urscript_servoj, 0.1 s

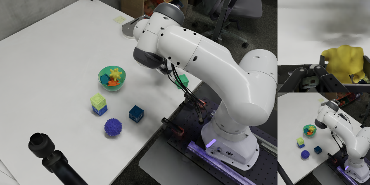R joints 13 77 -44 -111 8 192 80, 525 -427 43, 17 -69 -71, 98 14 10, 61. Camera 2 508 955, 39 -47 -79, -77 -64 0
servoj([0.2335, 1.3368, -0.7686, -1.9423, 0.1481, 3.3543, 1.3991])
rq_move(77)

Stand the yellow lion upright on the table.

servoj([0.2241, 1.3762, -0.7590, -1.9080, 0.1511, 3.3551, 1.4065])
rq_move(189)
